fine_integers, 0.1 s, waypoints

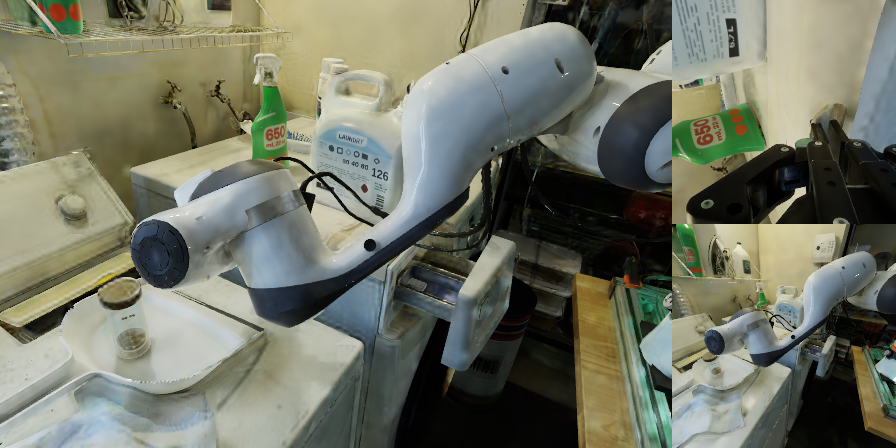R 710 186 18, 24 -89 -38, 5 40 -91, 9. Camera 334 727 373, 36 -80 -47, -90 -44 5
71045,18621,1773,-1389,24332,-15950,863

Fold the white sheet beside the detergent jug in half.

70839,18497,1636,-1376,24333,-15981,93
